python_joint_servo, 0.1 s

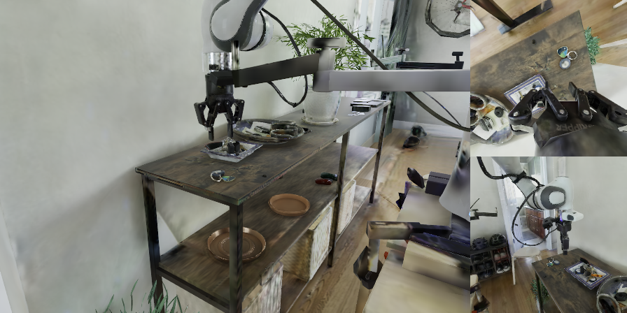R joints 15 22 -7 -117 3 139 31, 587 92 98, -2 0 -100, 43 90 0, 54. Camera 68 758 322, 55 -77 -32, -82 -58 0
arm.servo_j([0.265, 0.389, -0.116, -2.040, 0.055, 2.432, 0.548])
arm.gripper.move(0.054)

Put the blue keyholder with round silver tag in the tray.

arm.servo_j([0.317, 0.389, -0.122, -2.084, 0.056, 2.486, 0.682])
